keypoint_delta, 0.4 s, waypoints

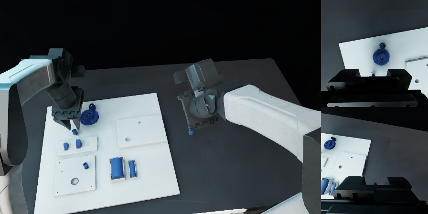R 93 610 449, -20 82 53, 94 1 34, 13. L -264 656 481, 1 97 23, 100 -1 0, 24. Camera 707, 0 76 65, 100 0 0

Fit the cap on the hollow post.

R399497464485505475454505476 L460434473495498516487497509
